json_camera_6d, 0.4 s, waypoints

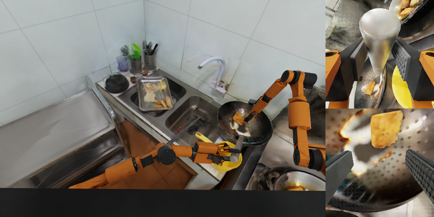R 494 46 888, 1 53 85, 69 -62 38, 68. L 311 200 666, 96 13 23, -21 91 35, 31. Base. Camera 858, 4 -62 -79
{"right": {"position": [0.494, 0.046, 0.888], "rotation": [-0.727, -0.580, 0.366, 0.686, -0.619, 0.382], "gripper": 0.068}, "left": {"position": [0.311, 0.200, 0.666], "rotation": [0.161, 0.388, -0.908, -0.209, 0.912, 0.353], "gripper": 0.031}, "base": [0.000, 0.000, 0.000]}

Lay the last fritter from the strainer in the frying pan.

{"right": {"position": [0.486, 0.035, 0.903], "rotation": [-0.709, -0.595, 0.379, 0.706, -0.597, 0.382], "gripper": 0.070}, "left": {"position": [0.312, 0.198, 0.664], "rotation": [0.160, 0.388, -0.908, -0.205, 0.913, 0.354], "gripper": 0.026}, "base": [0.000, 0.000, 0.001]}
